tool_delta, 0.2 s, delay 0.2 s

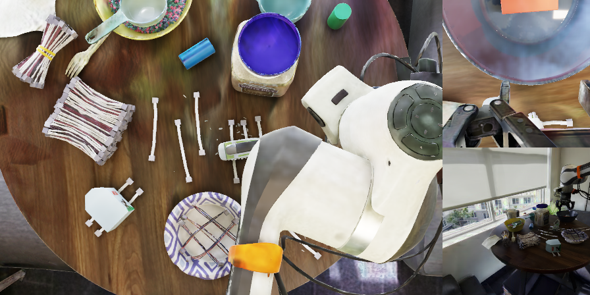R 157 756 45, -2 100 1, -2 1 -100, 66. Camera 852, -3 100 5, 100 3 0

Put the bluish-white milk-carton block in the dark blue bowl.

R426532503499503521499
